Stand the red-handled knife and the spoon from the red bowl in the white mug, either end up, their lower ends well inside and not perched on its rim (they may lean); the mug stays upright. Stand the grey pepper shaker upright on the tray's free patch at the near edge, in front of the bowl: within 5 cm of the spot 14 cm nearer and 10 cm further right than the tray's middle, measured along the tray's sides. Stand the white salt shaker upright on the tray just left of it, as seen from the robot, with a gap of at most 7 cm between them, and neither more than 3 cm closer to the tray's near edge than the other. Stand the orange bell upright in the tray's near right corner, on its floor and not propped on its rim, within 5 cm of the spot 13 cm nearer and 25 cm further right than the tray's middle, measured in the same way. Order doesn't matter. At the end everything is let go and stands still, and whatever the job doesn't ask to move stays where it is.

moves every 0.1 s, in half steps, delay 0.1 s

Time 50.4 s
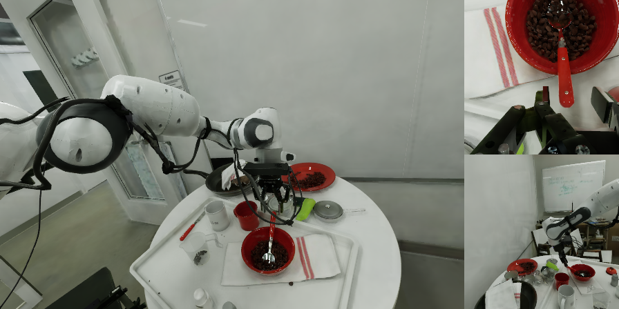C523 R505619375485593467408500540047e427512329

R502532489
R502524491
R503520493
R505514495
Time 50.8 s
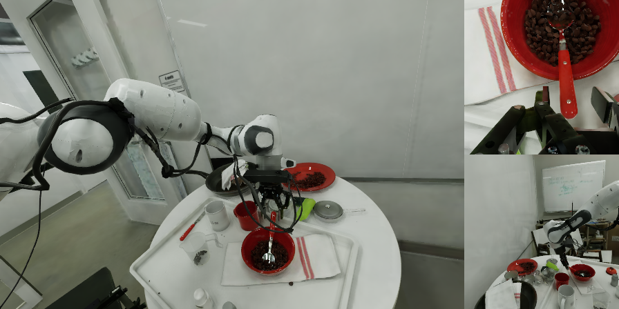C523 R504623373485593466408500540047e427512329

R505510497
R507506496
R508504498
R508504498
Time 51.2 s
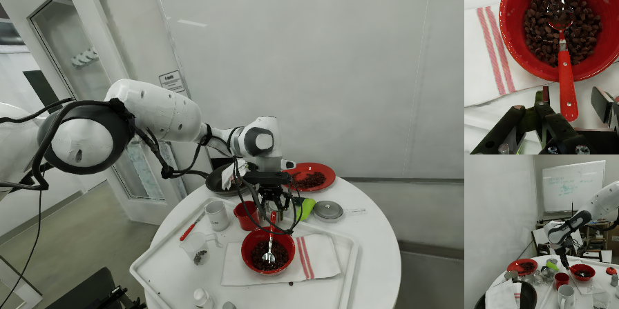C523 R505624373486593467408500540047e427512329

R503502497
hold
R497496497
R498492498
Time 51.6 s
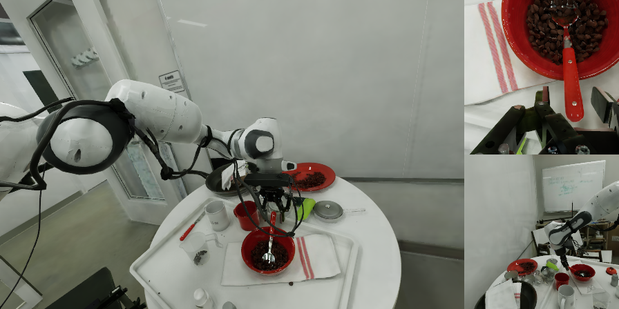C523 R505625373487594468408501540047e427512329

R498492498
R498496500
hold
hold
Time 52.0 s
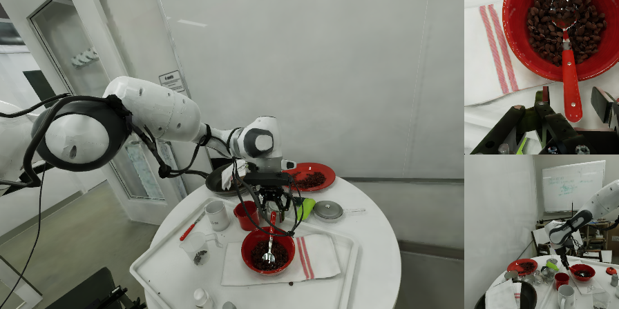C523 R505624373487594468408501540047e427511329

R500504502
hold
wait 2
R500502502500500502460
R500502502500500502460
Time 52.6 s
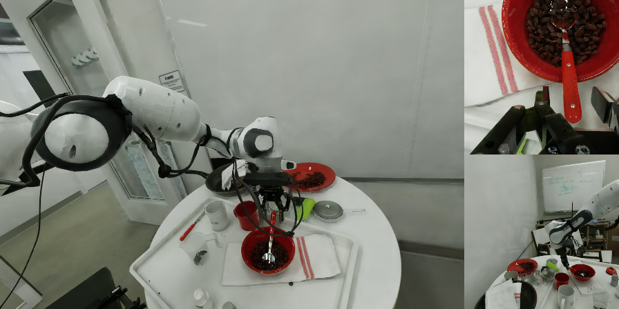C523 R505624373487594468408501540039e427511329

R500502502500500502460
R500502502500500502466
R500502502500500502475
R500502502500500502482
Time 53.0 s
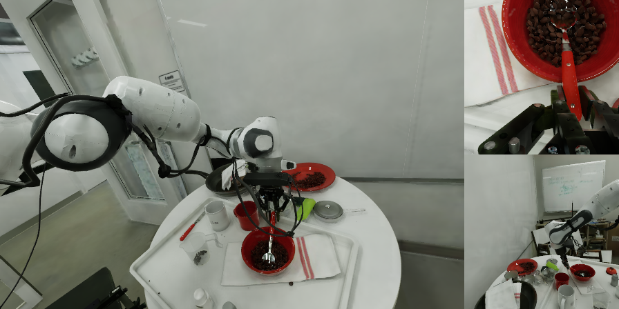C523 R505624373487594468408501540017e427511329

R500502502500500502482
R500502502500500502482
hold
hold
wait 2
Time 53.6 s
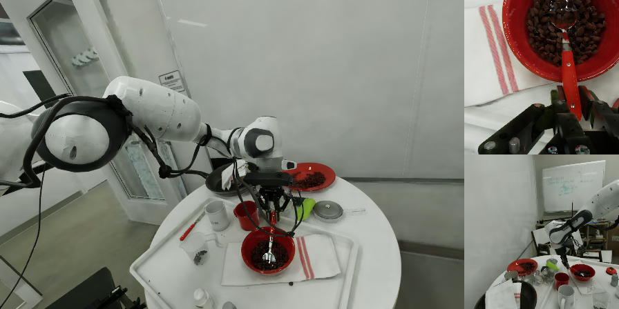C523 R505624373486594468408500540017e427511329

R501490504
R502478508
R504448516
R507418521
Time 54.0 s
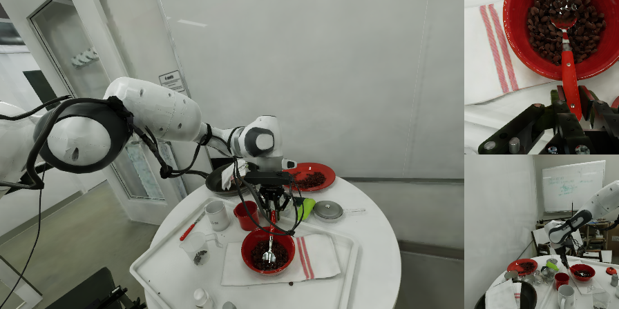C523 R506621374486594468408500540017e427511329

R497384533505508495490
R487356542508514490490
R462344552514528482490
R439340557521540477490
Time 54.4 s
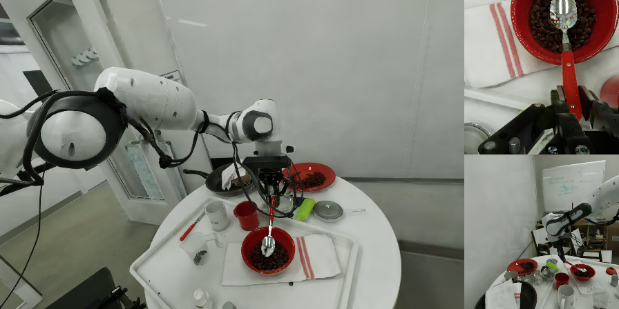C523 R508606381489596473410502544017e425505328

R414354556526550470490
R399372552529556465490
R385392543533560464490
R378406534534562461490
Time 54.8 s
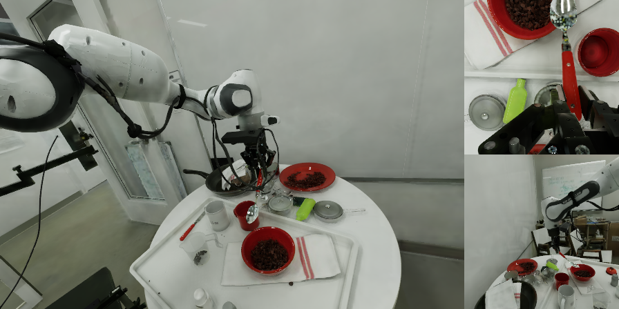C523 R499584397503600491427509568017e412485325

R374420524536566461490
R375430518538566461490
R382446506534562461490
R393460498531556464490
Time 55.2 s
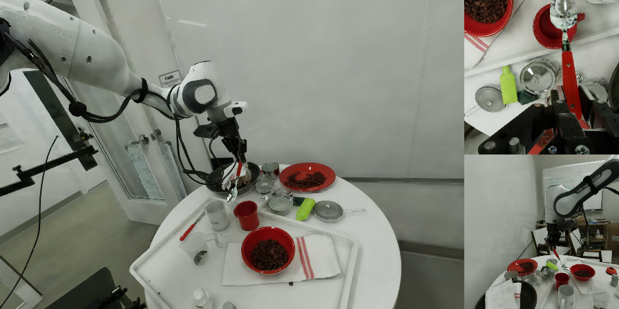C523 R486576406520598504450507586017e400472320

R411478487524544472490
R426490482522534479490
R449500475517524486490
R465506473512516489490
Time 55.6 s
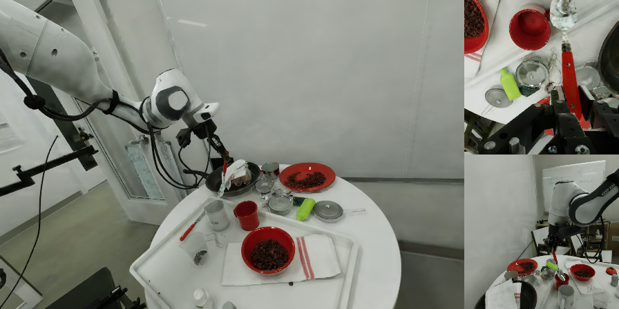C523 R474575409533594508468503595017e391466317

R477502472509510494490
R484496475507508494490
R488490476505506497490
R489488478505504497490
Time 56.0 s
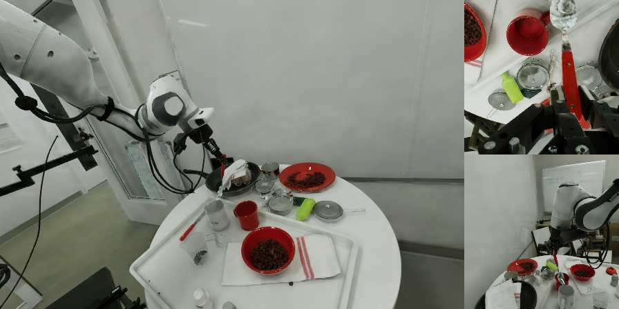C523 R473576408534594508471502596017e389465317

R489486478505502497490
R487488478505502497490
R487492478
R485498481
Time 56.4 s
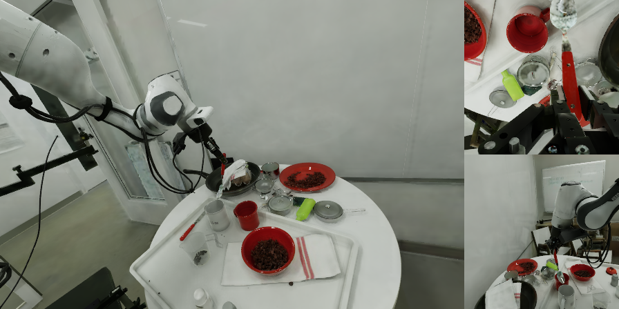C523 R473574407536593510472500596017e388464315

R489504488
R495506495
R500506500
R505504503
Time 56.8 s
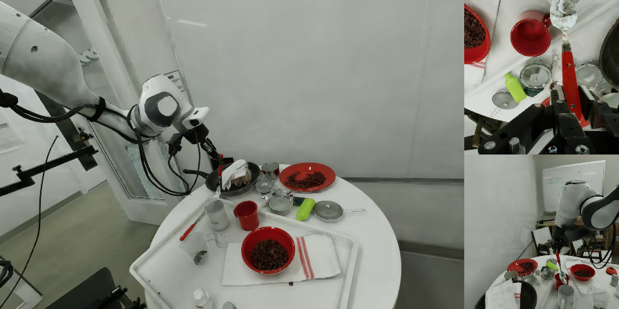C523 R471574405536593511472500596017e387463314

R505502505
R505502505
R505502505
R505502505
R505502505
R505502505
R505502505
R499520504
R494538501
R483564498
R474584494
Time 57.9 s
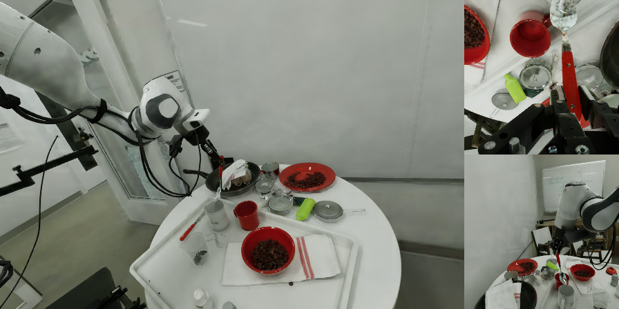C523 R471578406536593510472500596017e388464315

R474576492
R471576490
R473568490
R475562487
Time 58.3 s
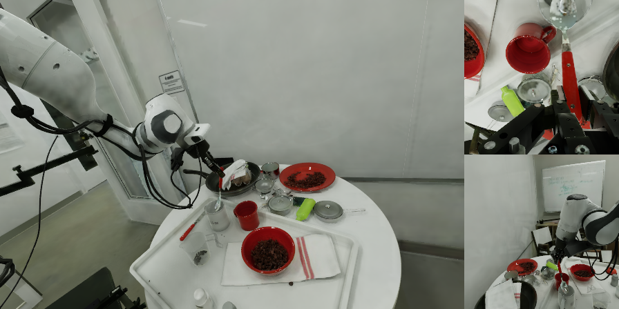C523 R467591405536593510471500596017e389467320

R479544490
R483538489
R486532491
R486530491
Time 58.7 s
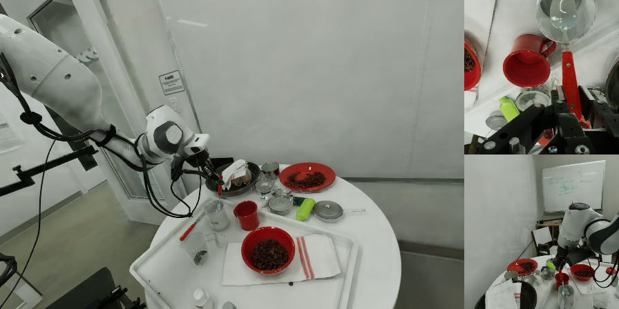C523 R465596404536593510471500596017e390468322

R486528491
R486526491
R488524490
R488522490
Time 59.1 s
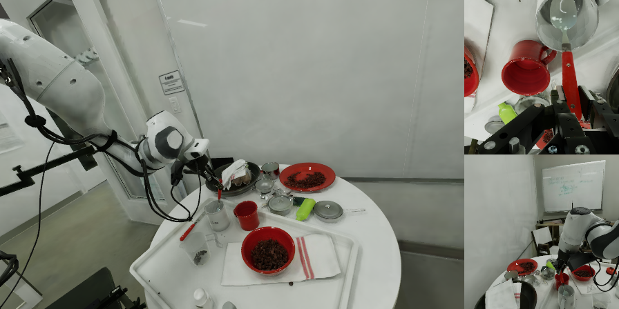C523 R464600404536593510471500596017e390469324

R490522490
R490518490
R492514492
R494508493
